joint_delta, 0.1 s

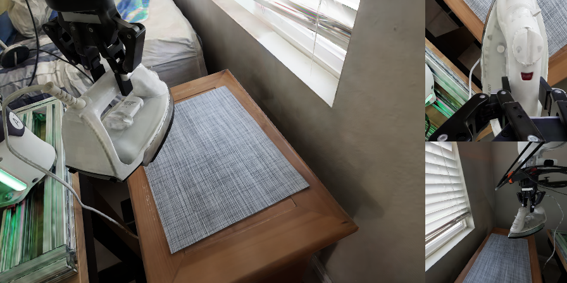R joints -35 -40 12 -168 6 123 103, 254 -123 324, -8 -1 -100, 75 -66 -6, 35. Camera 286 -488 538, 17 65 -74, 91 -40 -13

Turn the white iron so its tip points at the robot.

R500505502500508502499465
